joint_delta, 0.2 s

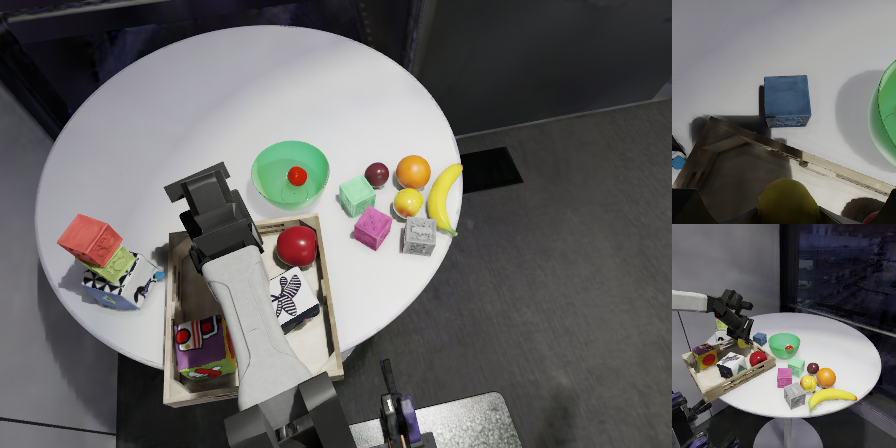R joints 11 121 102 -31 -3 -4, 519 102 81, 62 17 -76, 27 -96 0, 46. Camera 150 1 766, 47 -12 -88, -25 -97 0

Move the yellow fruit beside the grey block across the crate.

R506524484526504510493
